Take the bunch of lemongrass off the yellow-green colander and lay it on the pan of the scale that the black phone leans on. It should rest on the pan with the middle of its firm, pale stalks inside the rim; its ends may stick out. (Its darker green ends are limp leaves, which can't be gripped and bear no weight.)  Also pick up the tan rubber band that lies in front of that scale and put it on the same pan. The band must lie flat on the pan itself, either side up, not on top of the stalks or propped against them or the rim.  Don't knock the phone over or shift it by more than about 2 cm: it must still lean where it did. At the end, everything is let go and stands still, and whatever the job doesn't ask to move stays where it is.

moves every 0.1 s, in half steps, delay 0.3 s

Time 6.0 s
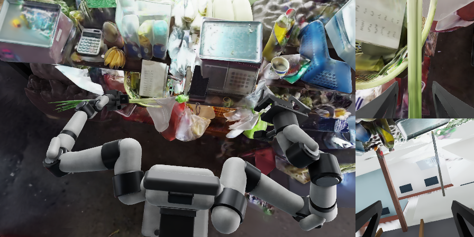C570 R567653327510536593407471521089e601702244 L429787377553579531504534406044e395706284

L510510503
L510510503
L508506501
L506502499498502500460
L504500500498502500460
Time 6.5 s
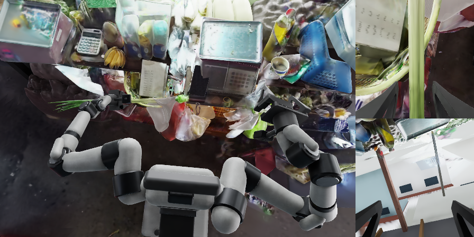C570 R567653327510536593407471521089e601702244 L431789379553579531504534406044e396710284

L504500500498502500470
L504500500498502500488
L504500498498502502488
L502500498500502500488
hold
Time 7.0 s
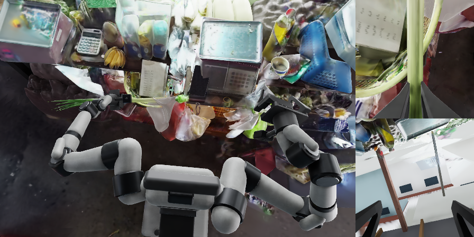C570 R567653327510536593407471521089e601702244 L431790379553579531504534406013e397711285

hold
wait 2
L484490503
L467482509
L445468517
L434452522
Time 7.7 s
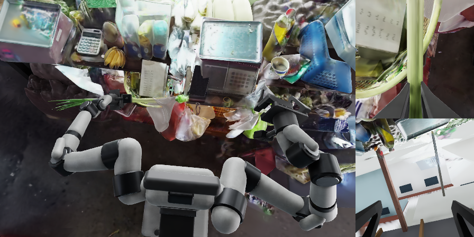C570 R567653327510536593407471521089e601702244 L431790379553579530503534406013e397710285

L444420523
L458398520
L474382520
L486376523
L498378522
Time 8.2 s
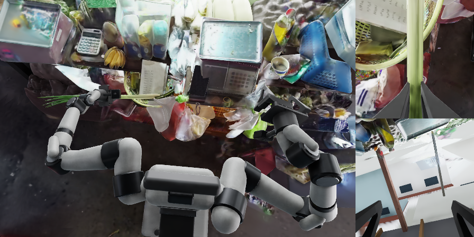C570 R567653327510536593407471521089e601702244 L418780381553580529504532405013e395704286

L506380522
L514380521
L516380521
L518380521
L518378521
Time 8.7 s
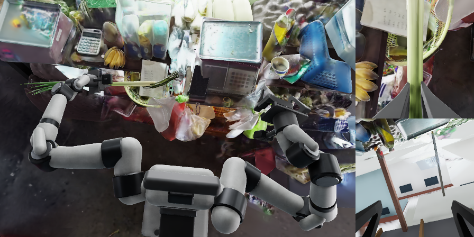C570 R567653327510536593407471521089e601702244 L416752386553580529503533405013e392686286

L518380521
L520382520
L515428513
L513472507
L510504499
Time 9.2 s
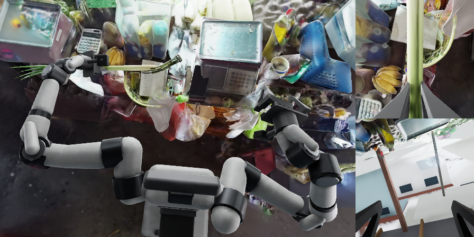C570 R567653327510536593407471521089e601702244 L419723390552580529503532405013e393675285

L508506497
L506500499
L506498499
L504498500
hold
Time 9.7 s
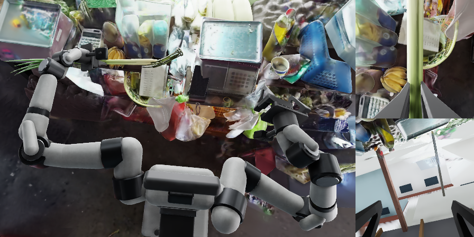C570 R567653327510536593407471521089e601702244 L420717392552580530502534406013e393674285

hold
hold
L525468508
L548436516
L572408522
L574404526
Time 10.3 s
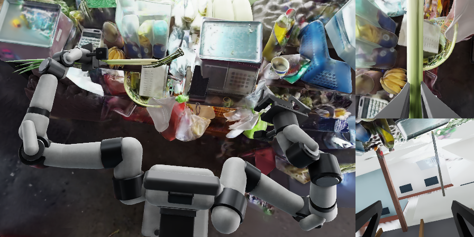C570 R567653327510536593407471521089e601702244 L421717392553580529504533406013e394674286

L576430524
L572454522
L570470518
L545480510
L547482512
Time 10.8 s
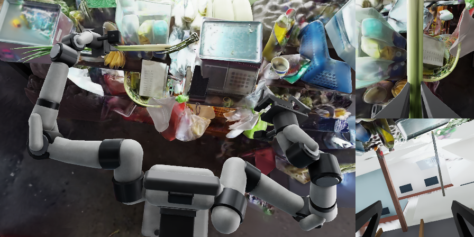C570 R567653327510536593407471521089e601702244 L438699397553579530504533406013e396677293

L554490517
L574492518
L549492512
L547488514
L554492519
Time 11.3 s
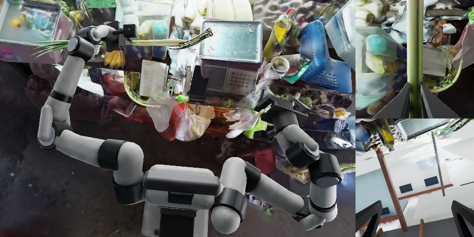C570 R567653327510536593407471521089e601702244 L452697400553580529503533406013e401680301

L574492520
L546494516
L542488518
L548492524
L570492524
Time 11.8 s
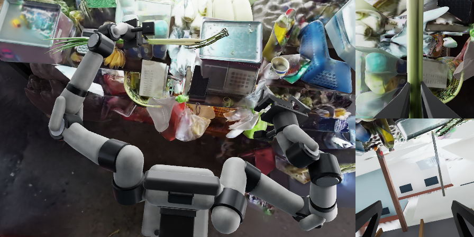C570 R567653327510536593407471521089e601702244 L467697402554580527501532405013e407682308

L548492516
L542488520
L550492526
L572492524
L551492514
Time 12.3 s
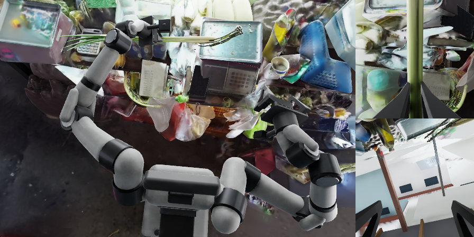C570 R567653327510536593407471521089e601702244 L480696406553580528501532405013e415682315

L544490518
L548492526
L570494524
L553494511
L546490516
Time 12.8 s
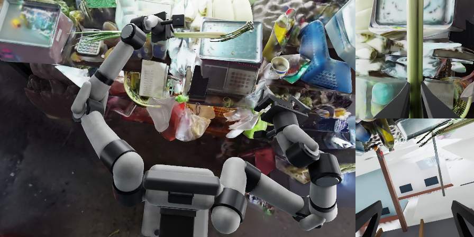C570 R567653327510536593407471521089e601702244 L493695410553580528502532405013e424681321

L550492524502498502490
L570492524
L555494511
L549492514
L552494524
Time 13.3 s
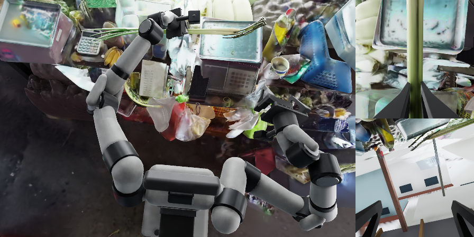C570 R567653327510536593407471521089e601702244 L507695414553580528502532405013e436679326

L568494524
L555490511
L553492511
L556496521
L570500522
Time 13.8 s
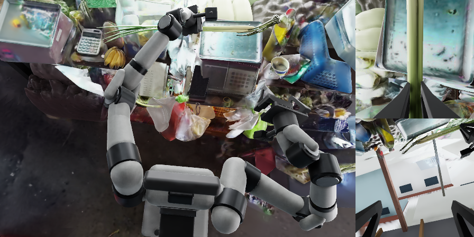C570 R567653327510536593407471521089e601702244 L522695417553580527502531405013e450677330

L557492509
L541512507
L525534512
L519548512
L517542509
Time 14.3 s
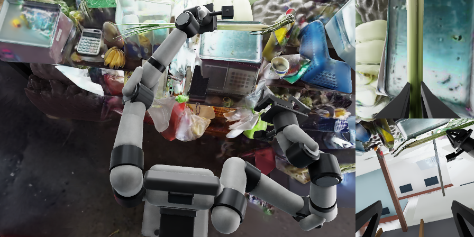C570 R567653327510536593407471521089e601702244 L536695420553580528501532405013e464674330

L515522507
L510514505
L505516506
L501520506
L501520506
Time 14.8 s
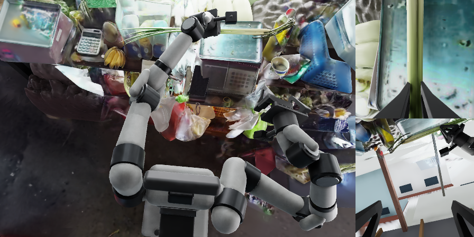C570 R567653327510536593407471521089e601702244 L540704421553580528502532405013e469676330

L502516504
L502516504
L502516504
L500514504
L500510504502502502532
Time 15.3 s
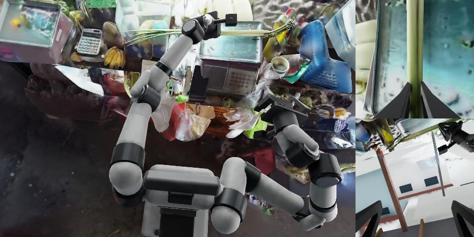C570 R567653327510536593407471521089e601702244 L541707422553580528502532405013e469678330

L498508504502502502532
L498506502502500502525
L496506502502500502505
L498504502
L496502504
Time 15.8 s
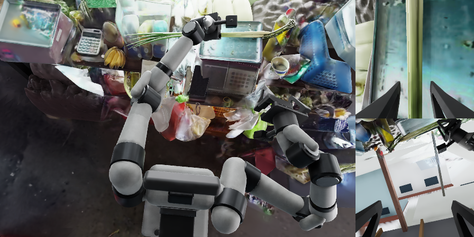C570 R567653327510536593407471521089e601702244 L542709422554580528501533406040e470679330

L496500504
hold
hold
hold
hold
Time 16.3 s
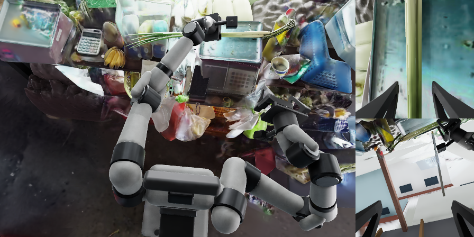C570 R567653327510536593407471521089e601702244 L542709422553580529501534406043e469679330

R493526515488498499500 L485480493
R488552529476496500500 L475458486
R488552529476496500500 L477458488
R486546525478496498490 L474454482
R486548525478496500490 L468452473
R486558529474494500495 L457444472
R490540519482496500500 L466460483
R490538519482496500494 L462472479
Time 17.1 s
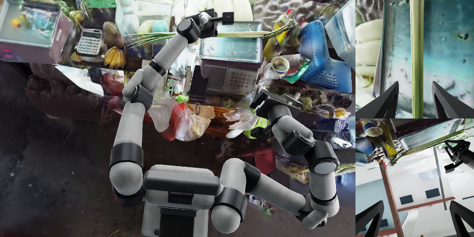C570 R566662332508549587406474523082e602699246 L536701420553579530501535406043e462677331

R488546523480496500494 L455474466
R486558529474496500500 L443468463
R492538519482498500500 L452482478
R494536519482498500495 L456486476
R492542523480498502495 L451482466
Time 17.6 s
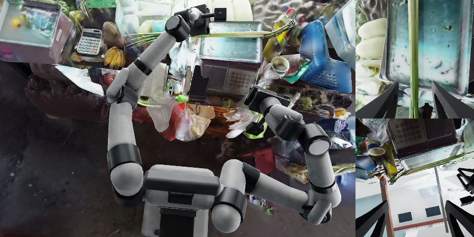C570 R563674338505564577405479523073e604696249 L526690414553579531500536407043e449675329

R488554529476496500500 L441474463
R492536521484498499500 L452480476
R494534521484498499494 L454484474
R492542525480498500494 L451482464
R490554529474496500500 L441474463
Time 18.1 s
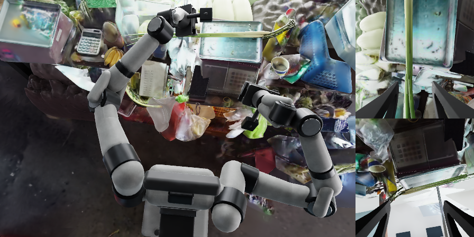C570 R560685343503576565404483523068e605691254 L512684408552579531501536407043e436673326

R492536521484498499500 L454482476
R492538523482498500494 L457486472
R488550527478496500494 L453484464494502499500
R486558529474494500500 L443476467
R486558529474494498494 L464486481
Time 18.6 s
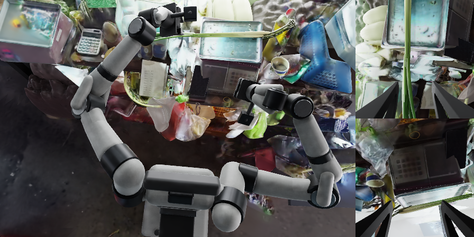C570 R558694349501585552404487524060e605685261 L500678403552579531501536407043e425671320

R489562531474494498494 L495502486
R486562527476494498500e488454547 L509508487
R490564525478496500500e486456543 L509506489e500490496
R492554525482494498500 L509504489e500488496
R490556527482492498500
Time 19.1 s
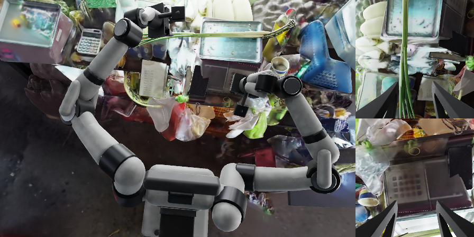C570 R555709356499595531403492523049e603678271 L491674399552579532503535406043e419669316

R500542518486498497500 L496492504
R499554510486498497500
R499560512486496499500
R501570514484496499500
R501556508486496499500e481486534
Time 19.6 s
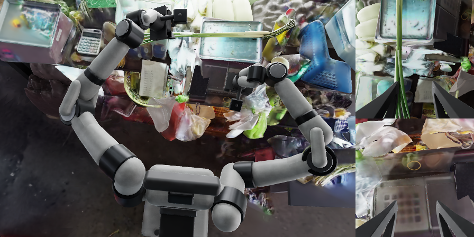C570 R554722361500599516402496521049e599671282 L493676397553580528501533406043e419669316

R501542508490498499500e480482530
R501528510494498497500
R499520512496498498500
R503524508494498499500
R504526502494498501500
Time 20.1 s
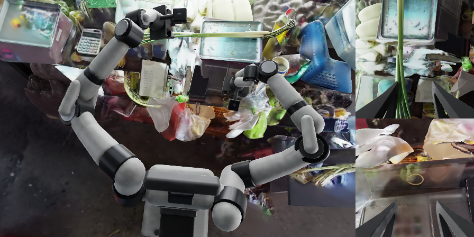C570 R554736363499600505402498519049e595670290 L492675397553580529501533406043e419668316

R502524502494498501500e487486515
R502520504e485482515
R503512506498498496500
R497504506
R501506506498500498500 Le500490496
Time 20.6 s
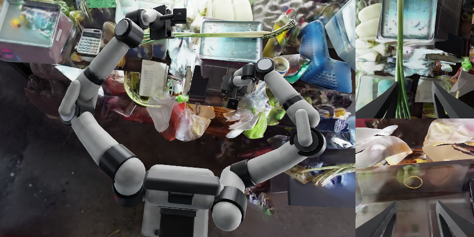C570 R554741365498600500402498519049e592669294 L492675397553580529501533406043e419668316

R502504504 Le500490496
R502502500
hold
hold
hold
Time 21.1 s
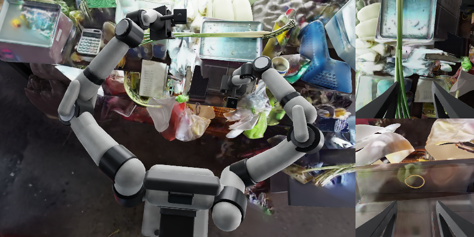C570 R554742366501600500402501518049e590668296 L493676397553580528501533406043e419667315

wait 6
R500524496
R501542492
R503546490
R501538492
R502528500e494492505
